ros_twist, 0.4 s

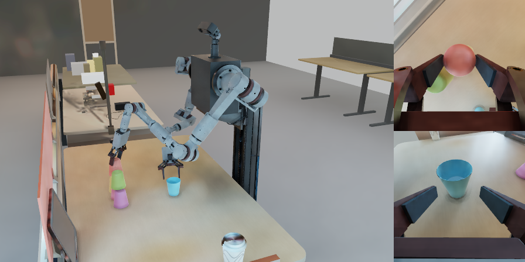R 321 54 72, 20 80 -57, 96 -27 -4, 76. L 605 -9 193, 24 -24 -94, -69 -72 0, 57. Base. Head 0 50. Camera 807 1665 956, -34 -87 -34, -93 37 0

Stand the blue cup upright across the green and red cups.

right_twist: {linear: {x: -0.010, y: 0.009, z: -0.007}, angular: {x: -0.04, y: -0.11, z: 0.02}}
right_gripper: {position: 0.078}
left_twist: {linear: {x: 0.002, y: -0.002, z: -0.013}, angular: {x: 0.00, y: -0.01, z: -0.01}}
left_gripper: {position: 0.016}
cmd_vel: {linear: {x: 0.000, y: 0.000}, angular: {z: 0.000}}
head: {pan: 0.00, tilt: 0.00}
